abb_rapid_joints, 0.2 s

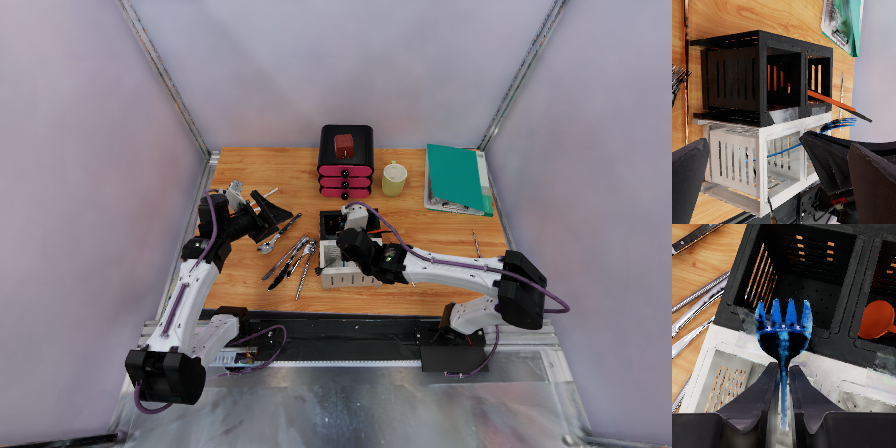R joints 66 79 52 -11 34 33, 231 2 163, 78 36 -50, 34 -93 -14, 5. L joints -4 50 44 -24 33 -46, 259 175 234, 69 -59 -43, 0 -58 81, 84. Camera -183 6 943, 52 2 -86, 0 -100 -2
T_ROB_R: MoveAbsJ [65.8,79.0,51.7,-11.0,34.0,33.2], vmax, fine, tool0;
T_ROB_R: g_MoveTo 4.9;
T_ROB_L: MoveAbsJ [-3.8,50.4,43.6,-24.0,32.5,-45.7], vmax, fine, tool0;
T_ROB_L: g_MoveTo 83.6;

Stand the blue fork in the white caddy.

T_ROB_R: MoveAbsJ [65.8,79.2,51.5,-10.4,34.5,33.4], vmax, fine, tool0;
T_ROB_R: g_MoveTo 0.0;
